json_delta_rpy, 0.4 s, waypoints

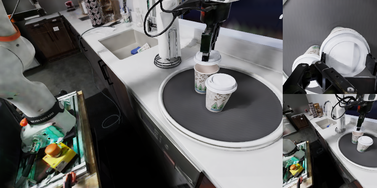R 619 -187 187, 1 -2 -100, 84 54 0, 70. Camera 253 -518 447, 21 72 -67, 90 -41 -15

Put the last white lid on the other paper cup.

{"arm": {"position": {"x": 6.6, "y": 1.3, "z": -2.0}, "rotation": {"roll": 1.4, "pitch": 0.8, "yaw": 0.1}, "grip": 0.35}}
